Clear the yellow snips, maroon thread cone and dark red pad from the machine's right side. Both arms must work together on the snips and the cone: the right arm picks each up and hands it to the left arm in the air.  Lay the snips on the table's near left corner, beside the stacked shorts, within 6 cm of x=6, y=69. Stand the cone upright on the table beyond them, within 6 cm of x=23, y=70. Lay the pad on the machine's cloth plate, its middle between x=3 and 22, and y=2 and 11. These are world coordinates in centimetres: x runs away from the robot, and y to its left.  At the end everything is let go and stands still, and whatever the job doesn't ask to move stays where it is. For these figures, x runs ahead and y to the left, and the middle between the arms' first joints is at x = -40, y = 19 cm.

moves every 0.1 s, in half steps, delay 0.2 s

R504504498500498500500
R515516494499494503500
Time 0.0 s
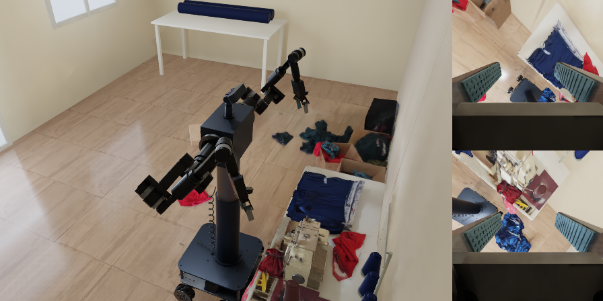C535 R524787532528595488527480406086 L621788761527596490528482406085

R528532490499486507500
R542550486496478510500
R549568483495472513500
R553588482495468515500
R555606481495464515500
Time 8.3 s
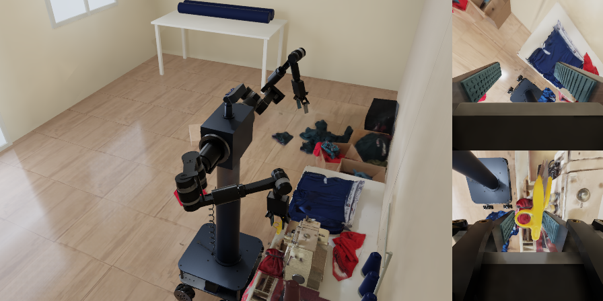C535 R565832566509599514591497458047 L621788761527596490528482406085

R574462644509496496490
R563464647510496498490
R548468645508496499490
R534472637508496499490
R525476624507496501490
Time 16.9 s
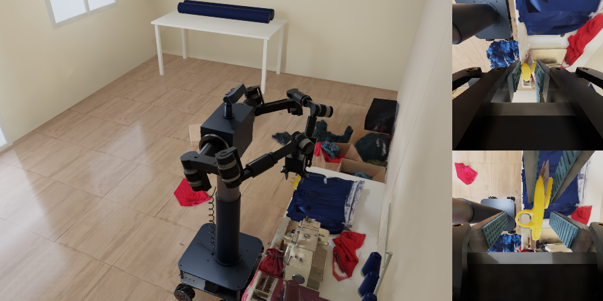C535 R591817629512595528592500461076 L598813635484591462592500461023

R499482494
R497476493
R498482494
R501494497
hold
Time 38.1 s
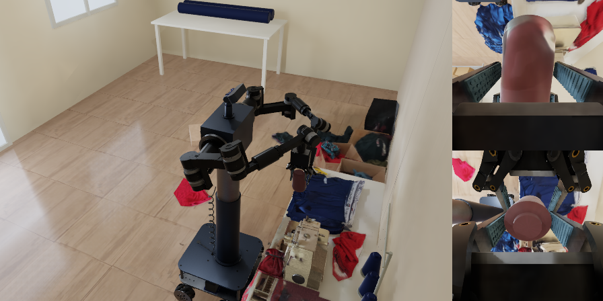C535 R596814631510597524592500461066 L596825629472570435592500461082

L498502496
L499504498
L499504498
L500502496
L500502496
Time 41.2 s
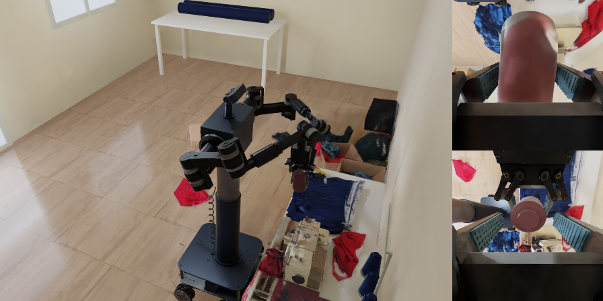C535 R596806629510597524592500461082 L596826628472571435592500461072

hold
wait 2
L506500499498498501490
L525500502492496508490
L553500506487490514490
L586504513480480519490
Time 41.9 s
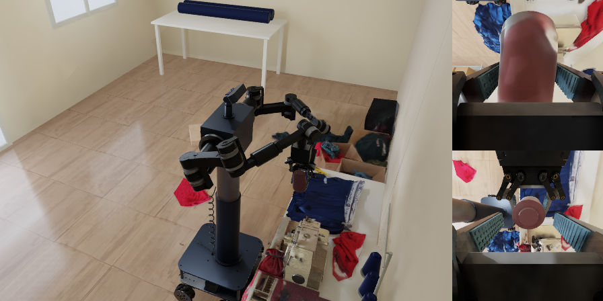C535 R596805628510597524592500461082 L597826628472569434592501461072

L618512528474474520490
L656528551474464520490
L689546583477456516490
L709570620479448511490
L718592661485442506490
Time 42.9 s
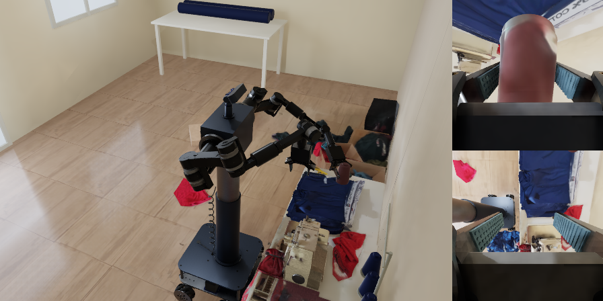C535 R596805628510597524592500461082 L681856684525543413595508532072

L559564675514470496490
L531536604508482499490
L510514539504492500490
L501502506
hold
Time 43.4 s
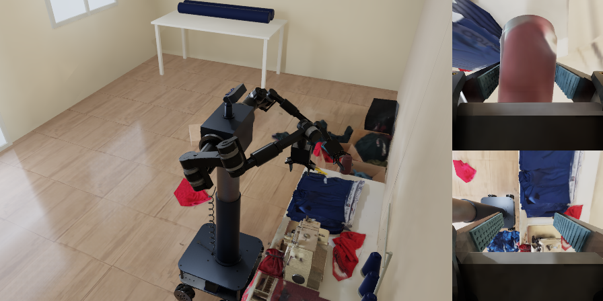C535 R596805628510597524592500461082 L699874728550550429582500558072

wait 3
L500504500
L500510500
L500518500
L500522500
L499524498
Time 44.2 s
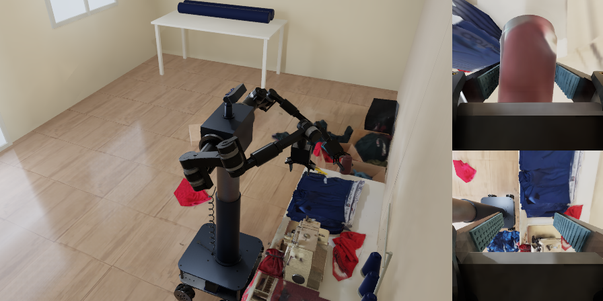C535 R596805628510597524592500461082 L699875728550551430582500558072

L499526498
L500526500
L500526500
L500526500
L499524498
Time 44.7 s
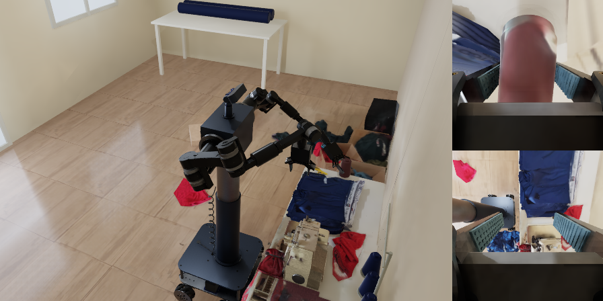C535 R596805628510597524592500461082 L699881728550551430582499558072

L499520498
L499518498
L500512500
L500508500
L500504500500500500514
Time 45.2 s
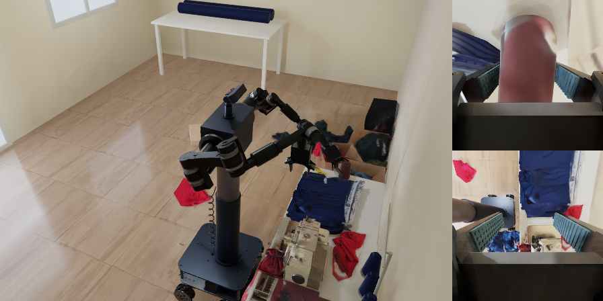C535 R596805628510597524592500461082 L699887728550551430582500558072

L499502498500500500514
L500500500500500500512
L500500500500500500506
hold
hold
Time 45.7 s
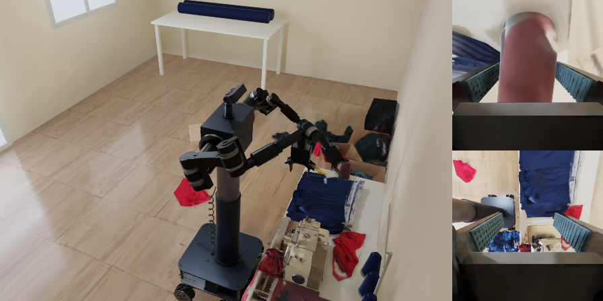C535 R596805628510597524592500461082 L699887728550551430582500558082

hold
L493494509
L488488518
L493492514
L492490512
L488488518
L491492515
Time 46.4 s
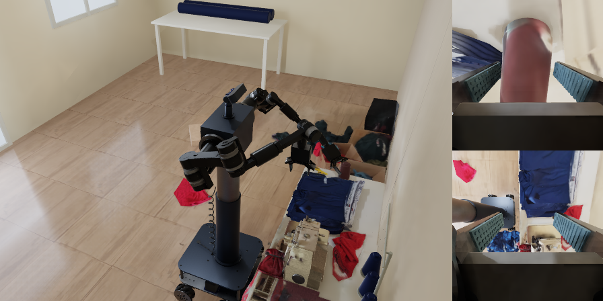C535 R596805628510597524592500461082 L698886731550551430582500558082

L491492515
L488488518
L493490514
L492490512
L487488516
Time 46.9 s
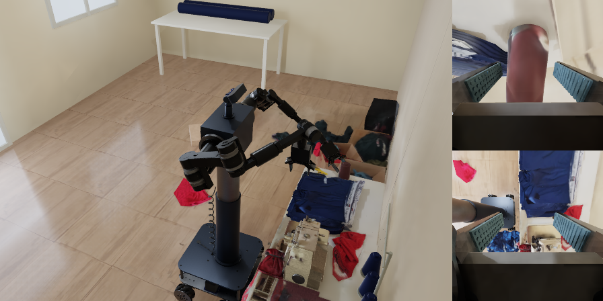C535 R596805628510597524592500461082 L695883735550551430581500558082

L491492515
L491492515
L488488518
L493492514
L493490514
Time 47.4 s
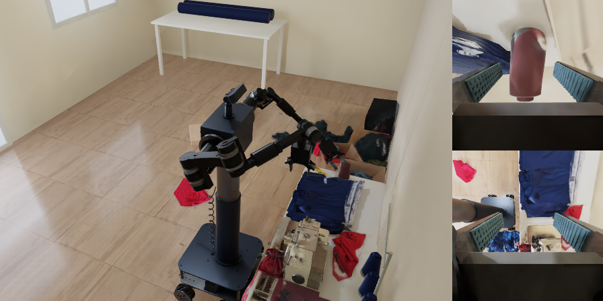C535 R596805628510597524592500461082 L692880738550551430582500558082

L487486516
L491492515
L498498505
hold
hold
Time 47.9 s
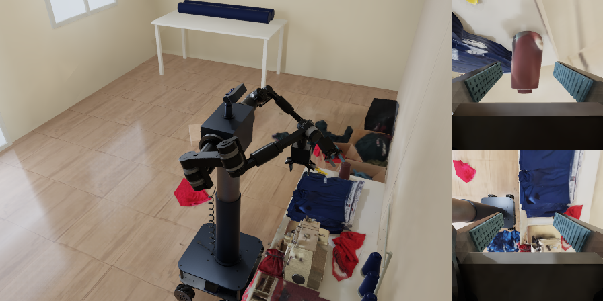C535 R596805628510597524592500461082 L690878742550551430581500558082

hold
R499502494503502501500
R501504478506506504500
R502508454509514507500
R501514430513520510500
R496520408514526513500
R489530392518534516500
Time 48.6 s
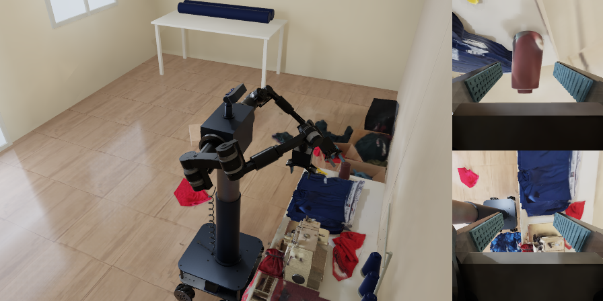C535 R596805622509596528589505455082 L690878742550551430582500558082

R482538380521538519500
R471546369524540520500
R457554362523544523500
R442560359523546523500
R428564361523546523500
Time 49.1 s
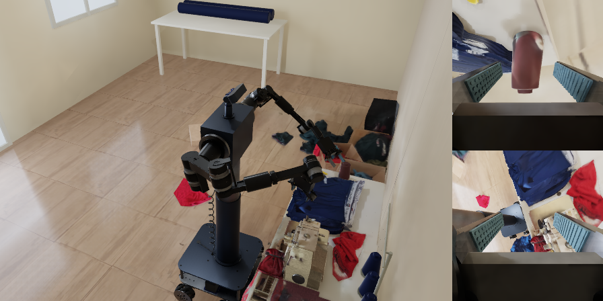C535 R591815591505590543568528432082 L690878742550551430582500558082

R415566367521548524500
R406566377519546524500
R400562386519544524500
R394556399516544523500
R395550412514542522500
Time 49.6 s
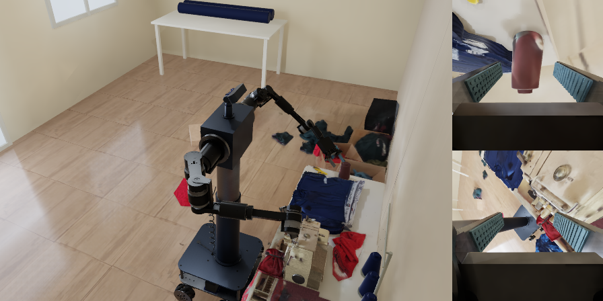C535 R570831557508582557527553420082 L690878742550551430582500558082

R402542427510536519500
R412534442509530516500
R427526455507524512500
R445518469505518511500
R467510484502512506500
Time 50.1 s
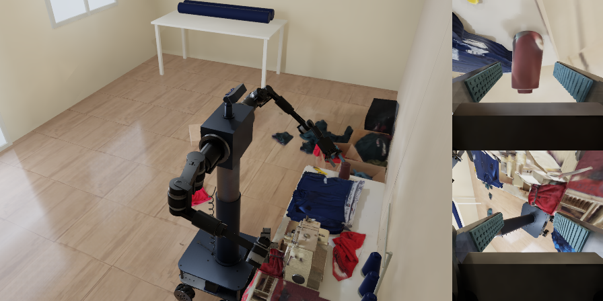C535 R546842538514577562491564423082 L690878742550551430582500558082

R487504495
hold
hold
hold
hold
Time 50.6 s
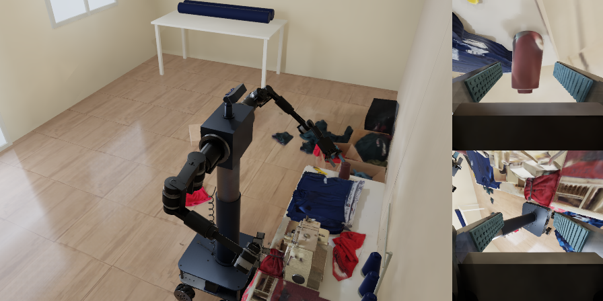C535 R540844535515576563483564425082 L690878742550551430582500558082

R509518501503498501500
R529566501506498499500
R544626507510498498500
R542664517513500499500
R526664526511502500500
R509618522505502502500
R501550513
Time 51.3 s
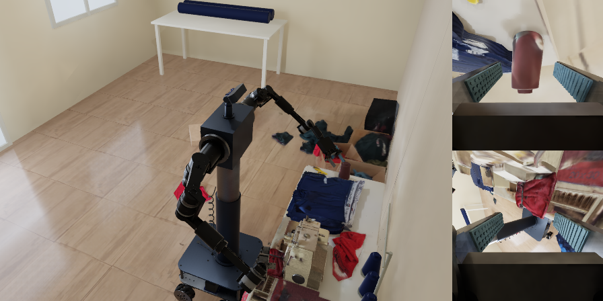C535 R548871536516572568485570430082 L690878742550551430582500558082

R500510504
hold
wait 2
R500504500502500499493
R501510502502500499493
R502518504500500500493
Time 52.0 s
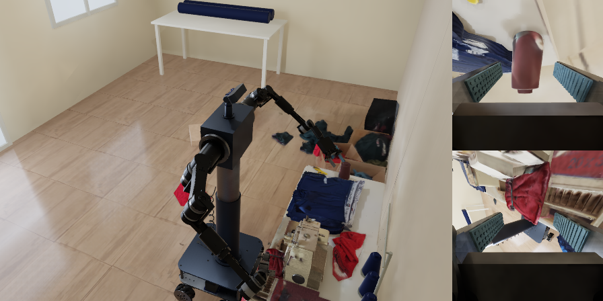C535 R549881538516571569484571431082 L690878742550551430582500558082

R501524506500500500486
R501528506500500500486
R501528506500500500486
R501526506500500500486
R501528506500500500486
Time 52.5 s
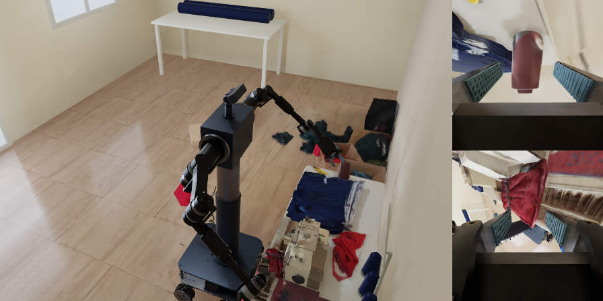C535 R549887539516570569484571431058 L690878742550551430582500558082

R502526510500500500486
R504524514500500500494
R504520514
R503518516
R503516516
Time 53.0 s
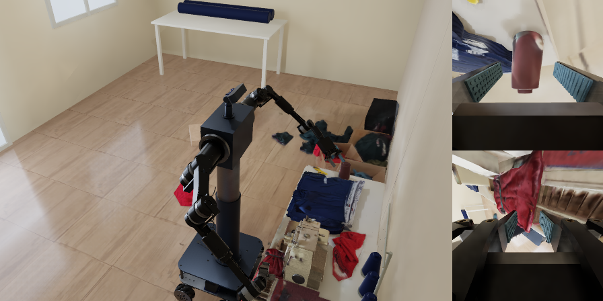C535 R550893541517570569484571431038 L690878742550551430582500558082

R502514514
R501510508
R501506506
R502502504
hold
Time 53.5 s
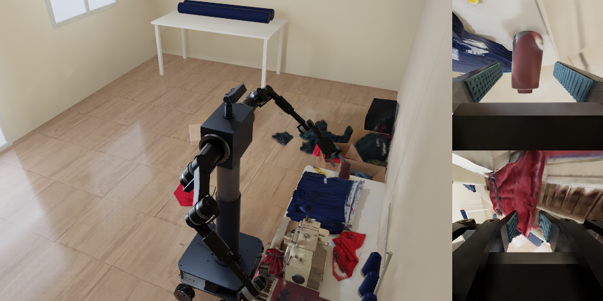C535 R550897544517571569484571431036 L690878742550551430582500558082

R500496500500500500493
R500490500500500500493
R499488498500500500486
R498486496500500500486
R499492498500500500486
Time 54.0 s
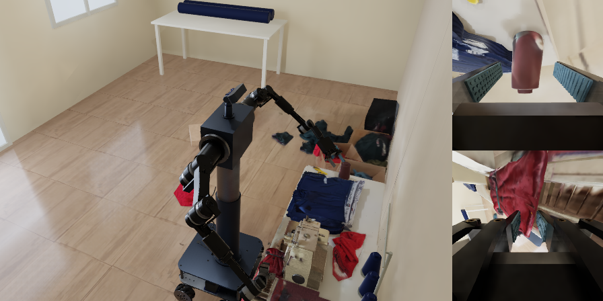C535 R550896545517570569484571431028 L690878742550551430582500558082

R500498500500500500489
R500500500500500500492
R500500500500500500493
R500500500500500500494
R500500500500500500495
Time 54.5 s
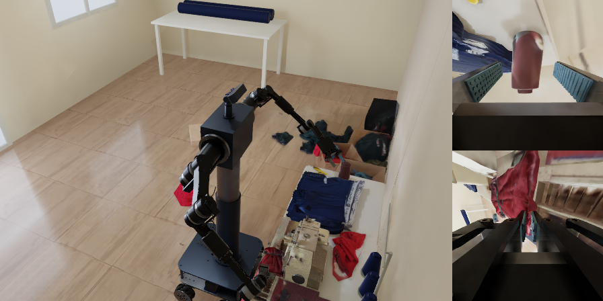C535 R550895544517571569484571431009 L690878742550551430582500558082

R500500500500500500495
R496492500
R494486501
R491480499
R488476498
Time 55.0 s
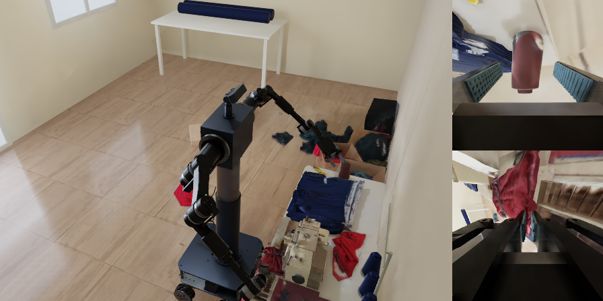C535 R550894545517570569484571431009 L690878742550551430582500558082

R486478497
R482480499
R480480498
R480482498
R480482500
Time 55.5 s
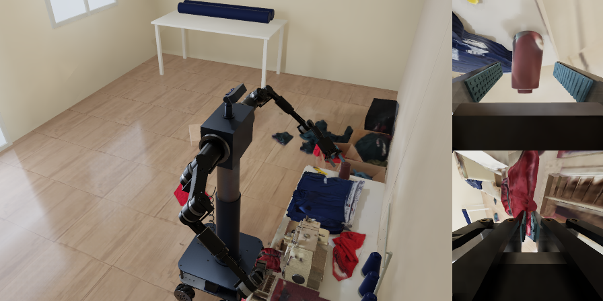C535 R546888545517570569485571432009 L690878742550551430582500558082

R480480500
R482484499
R485486500
R491492499
hold
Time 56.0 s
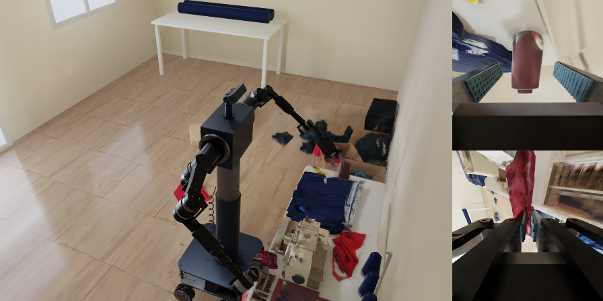C535 R542883545517570569485571432009 L690878742550551430582500558082

hold
hold
hold
R503488497
R509452492502504499492
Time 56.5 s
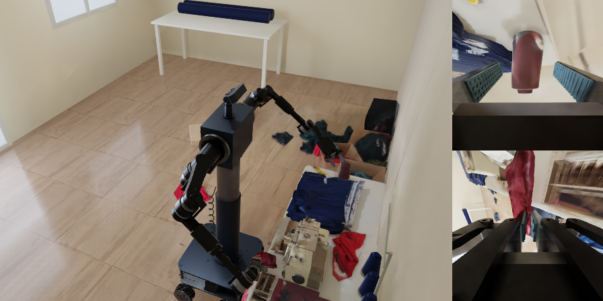C535 R541883545517570569484571432009 L690878742550551430582500558082

R515402485504506498492
R515358483504508498492
R505326485505510496492
R489308489507510495492
R470302500507510495492
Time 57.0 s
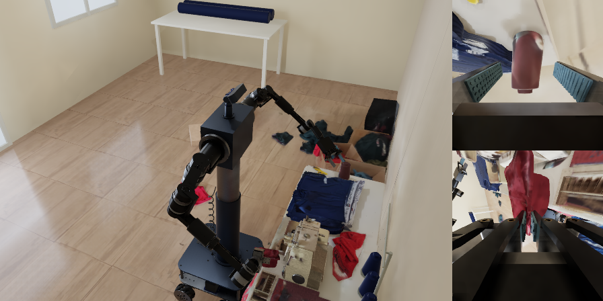C535 R543859543520568570481573435009 L690878742550551430582500558082

R451306512507510495492
R433322522505508496492
R420346532505506496492
R415374536502506495492
R420402536500506496492
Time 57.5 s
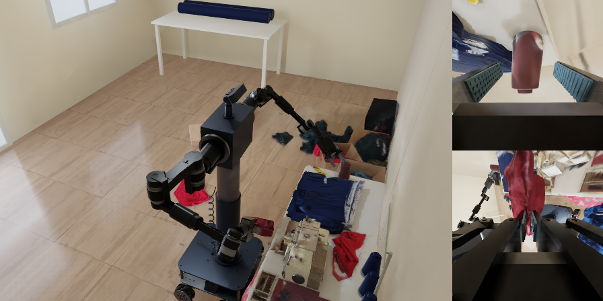C535 R530811546527563573477578442009 L690878742550551430582500558082

R430430534
R446454527501502497492
R469474515
R489490505
hold
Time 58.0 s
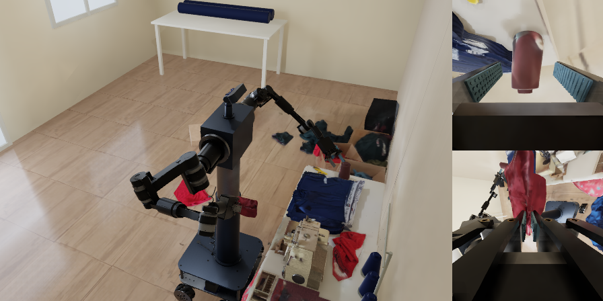C535 R513791555531561573476579443009 L690878742550551430582500558082

hold
hold
hold
hold
hold
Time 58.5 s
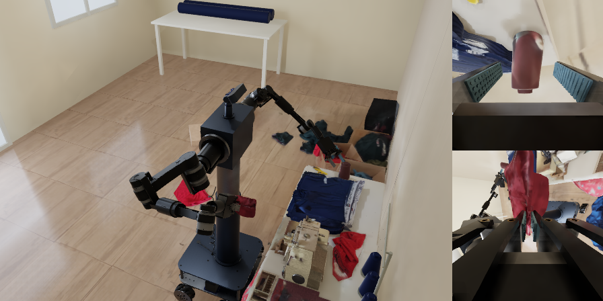C535 R512790555531561573476579444009 L690878742550551430582500558082

R506502499499500503492
R522504495498504505492
R544510492496510510492
R566514492491514515492
R586518492488516518492
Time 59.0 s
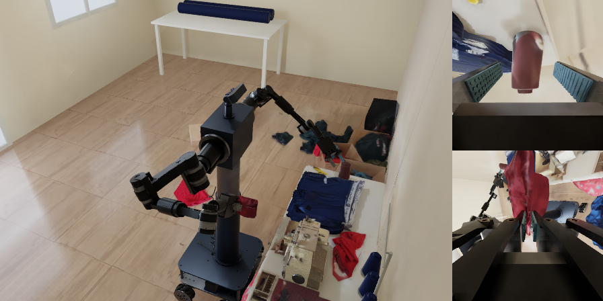C535 R515791555531563571473578443009 L690878742550551430582500558082

R604520495486520519492
R619522499484524518492
R631522507483524516492
R642520518482526514492
R650518530482528510492
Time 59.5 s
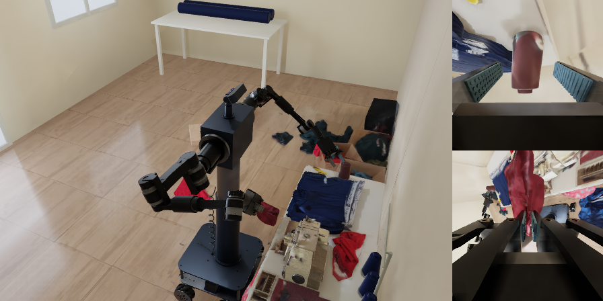C535 R541796553532576557449565443009 L690878742550551430582500558082

R653512544484526503492
R652508561487524499492
R649504580490522496492
R641500597492520491492
R629494608495516487492
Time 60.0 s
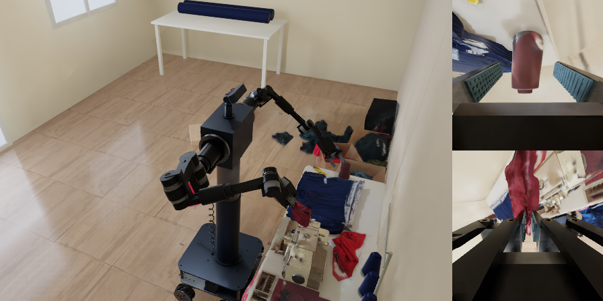C535 R581799564541584537431554453009 L690878742550551430582500558082

R614492619499512487492
R597492622501510487492
R579492621503506488492
R563490612506504489492
R545492596504502490492
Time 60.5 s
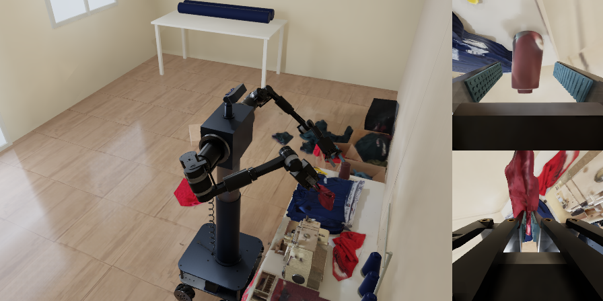C535 R612797592554579529430561463009 L690878742550551430582500558082

R529494573503500492492
R516496543
R507500517
hold
hold
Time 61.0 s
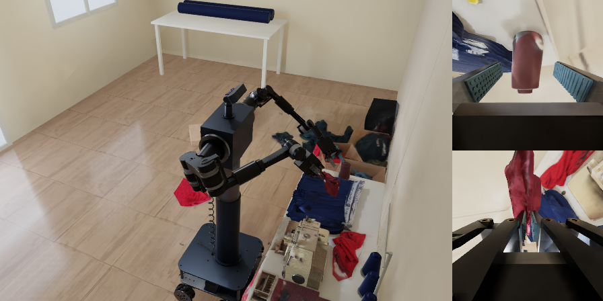C535 R621795611559574530434567466009 L690878742550551430582500558082

hold
hold
hold
R499506498500502500492
R501526493499508503492
R503552488497514508492
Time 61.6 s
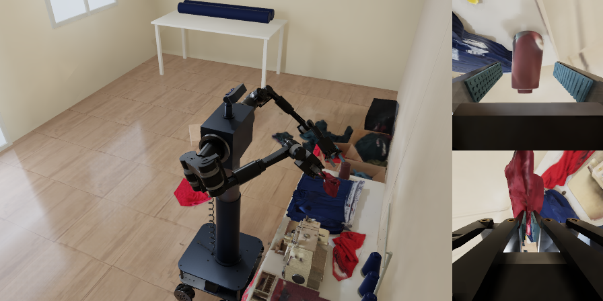C535 R621795611560574530434567466009 L690878742550551430582500558082

R504572483496518510492
R501588482493522509492
R502596480492528508492
R503596481494528507492
R504592483494528502492
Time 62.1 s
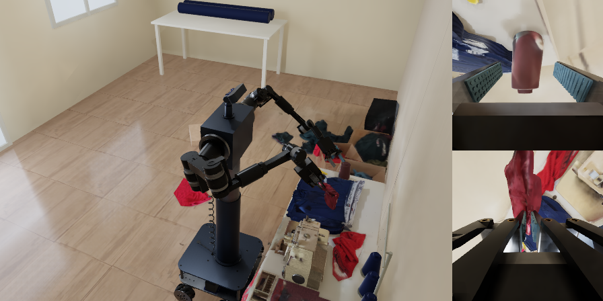C535 R622812606559579517424561478009 L690878742550551430582500558082

R505586485496530500492
R503574492497528497492
R506562498497526493492
R506550504501522491492
R506540508502518490492
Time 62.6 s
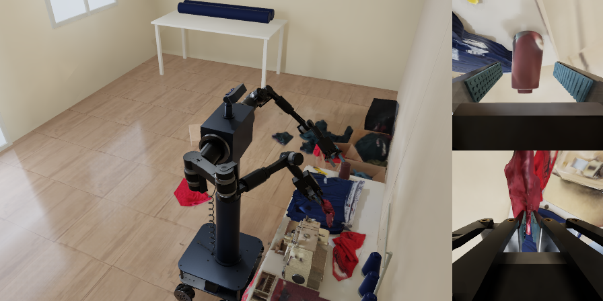C535 R624834602561579497421561499009 L690878742550551430582500558082

R506530508502516490492
R504520509501510493492
R501510508500504496492
R501504502
hold
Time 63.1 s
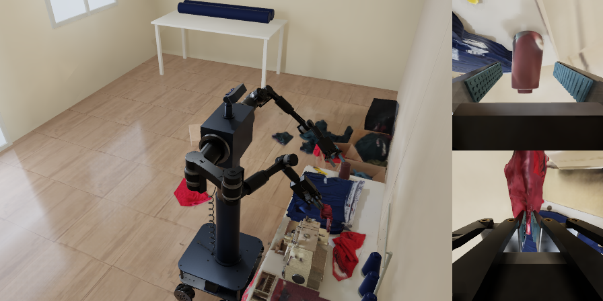C535 R625842603566575490426567511009 L690878742550551430582500558082

hold
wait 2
R496504502
R494510502
R489518505
R486522504
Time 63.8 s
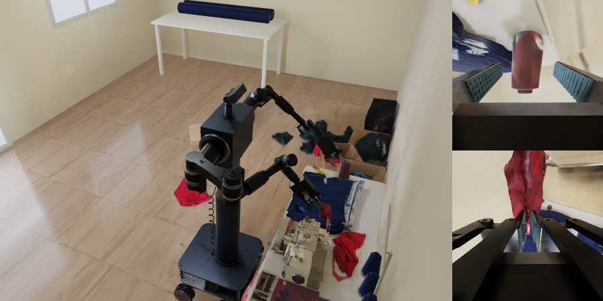C535 R625843604566574489427567511009 L690878742550551430582500558082

R483522505501502502492
R480518504
R477516508499502503492
R475514508500502504492
R486508502
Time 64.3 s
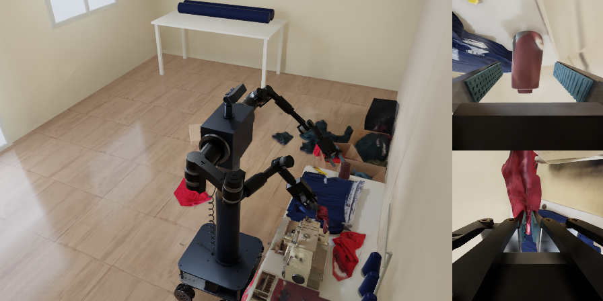C535 R621848605565575489426566513009 L690878742550551430582500558082

R484508504
R479510507502500504492
R475510506
R475510506500502504492
R475510506500502504492
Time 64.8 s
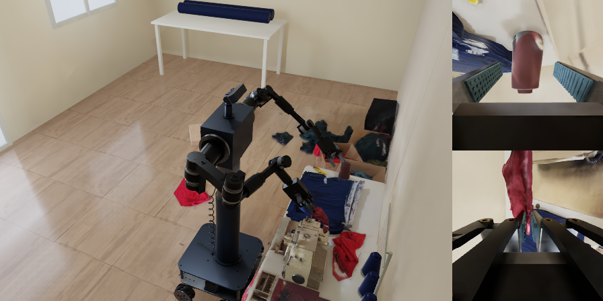C535 R615850607563577489424564513009 L690878742550551430582500558082

R473508507502502504492
R473508507502500506492
R475508506
R475508506500502504492
R473508507500502504492
